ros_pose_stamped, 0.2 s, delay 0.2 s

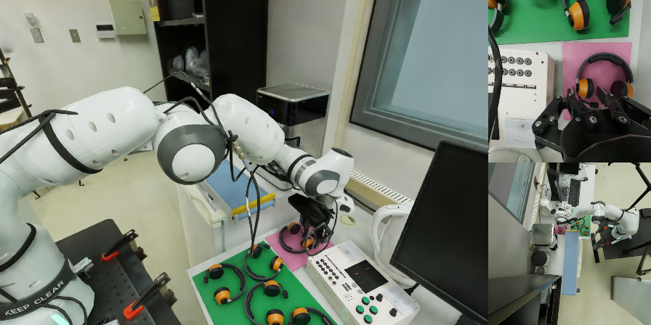R 672 -221 42, -16 6 -99, 26 97 1, 51. Camera 106 -503 697, 59 64 -50, 73 -68 -1
pose: {position: {x: 0.6723, y: -0.2209, z: 0.0415}, orientation: {x: -0.128, y: -0.988, z: -0.018, w: 0.083}}
gripper: {position: 0.0509}

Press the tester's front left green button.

pose: {position: {x: 0.6696, y: -0.2224, z: 0.0875}, orientation: {x: -0.124, y: -0.989, z: -0.014, w: 0.079}}
gripper: {position: 0.0591}
